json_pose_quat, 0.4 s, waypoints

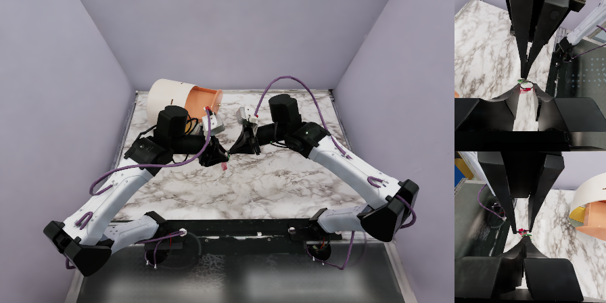R 207 21 299, -10 95 -28, 99 10 -2, 2. L 195 50 296, 17 -91 -38, -95 -26 18, 29. Camera -113 44 852, 49 -1 -87, -1 -100 0
{"right": {"position": [0.207, 0.021, 0.299], "rotation": [0.449, -0.540, -0.592, -0.395], "gripper": 0.002}, "left": {"position": [0.195, 0.050, 0.296], "rotation": [0.393, 0.690, -0.465, 0.392], "gripper": 0.029}}

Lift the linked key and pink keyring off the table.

{"right": {"position": [0.207, 0.021, 0.298], "rotation": [0.449, -0.541, -0.592, -0.395], "gripper": 0.000}, "left": {"position": [0.196, 0.051, 0.294], "rotation": [0.389, 0.694, -0.463, 0.390], "gripper": 0.015}}
